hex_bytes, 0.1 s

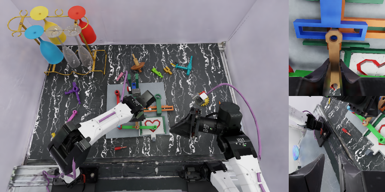R 123 605 107, -93 27 24, 36 77 53, 25. L -30 795 190, -3 97 25, 99 1 11, 14. Camera 839, 1 93 37, 100 -1 0

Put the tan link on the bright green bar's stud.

800800800800800800BCB7FB7F9804800800800FFF
